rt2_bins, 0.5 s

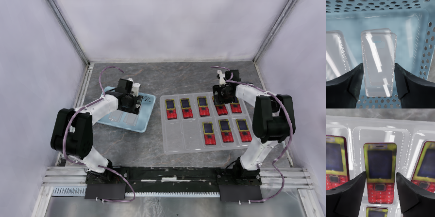R 402 -280 36, 45 7 -89, 13 -99 -1, 55. L 338 215 52, 44 -13 -89, -29 -96 0, 60. Camera -111 18 857, 50 3 -87, 1 -100 -3

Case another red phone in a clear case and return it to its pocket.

0 135 149 153 169 122 115 141 129 108 180 92 132 138 130
